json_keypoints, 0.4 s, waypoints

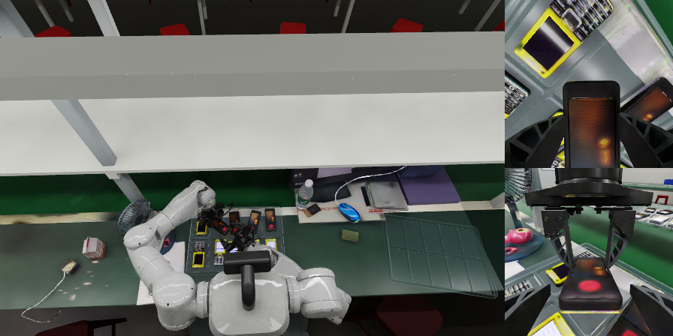R 360 88 102, 66 66 -35, 71 -70 0, 80. L 414 142 85, -13 -14 -98, 71 -71 0, 55. Camera -135 3 1391, 55 -4 -83, -6 -100 1
{"right": {"points": [280.5, 8.3, 143.5, 324.7, 123.2, 101.9, 395.3, 53.1, 102.3]}, "left": {"points": [429.9, 159.0, 202.2, 440.1, 115.9, 84.6, 387.3, 168.9, 84.4]}}

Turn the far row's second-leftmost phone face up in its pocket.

{"right": {"points": [281.5, 9.0, 146.5, 337.9, 111.8, 105.5, 383.5, 66.5, 105.0]}, "left": {"points": [429.5, 159.4, 202.4, 436.1, 119.9, 84.9, 390.7, 165.3, 84.6]}}
